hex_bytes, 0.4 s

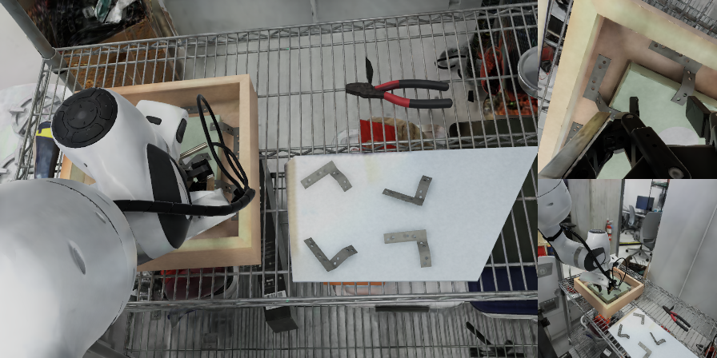R -259 782 367, -1 99 15, -90 6 -44, 50. Camera 866, -14 88 45, 99 16 0

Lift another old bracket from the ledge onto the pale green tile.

7D070482779C83D4726ED
